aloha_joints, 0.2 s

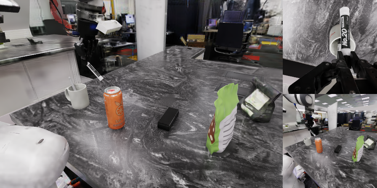R joints 29 -26 -3 -127 15 102 -94, 350 252 219, -10 25 -96, -90 -43 -2, 17. Camera 15 -350 397, 66 59 -47, 65 -76 -3
[0.513, -0.446, -0.046, -2.221, 0.270, 1.788, -1.635, 0.19]

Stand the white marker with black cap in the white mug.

[0.560, -0.418, -0.081, -2.155, 0.376, 1.700, -1.712, 0.00]
